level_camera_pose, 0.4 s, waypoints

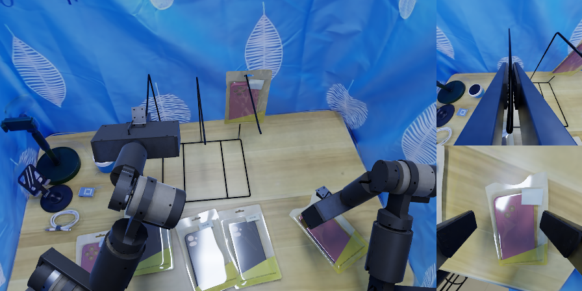R 266 804 352, -10 98 18, 90 1 44, 85. L -164 574 485, -7 49 87, 100 0 8, 4. Camera 867, 0 81 58, 100 0 0
R567701338490598518590501544085 L459644371493549587600500508004

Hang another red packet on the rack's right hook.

R571700337489598517584500555086 L459644371493549587600500508000
